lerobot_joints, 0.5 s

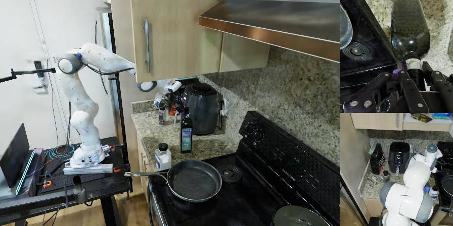R joints -22 -14 -2 -133 1 151 -2, 544 -237 311, 47 -19 -86, 39 92 1, 29. Camera 75 -1266 920, 30 83 -47, 94 -35 0
{"j1.pos": -21.9, "j2.pos": -13.8, "j3.pos": -1.9, "j4.pos": -133.1, "j5.pos": 1.1, "j6.pos": 150.6, "j7.pos": -2.4, "grip.pos": 33}

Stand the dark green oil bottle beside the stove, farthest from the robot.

{"j1.pos": -22.6, "j2.pos": 2.6, "j3.pos": -2.8, "j4.pos": -115.1, "j5.pos": 1.3, "j6.pos": 148.5, "j7.pos": -1.9, "grip.pos": 1}
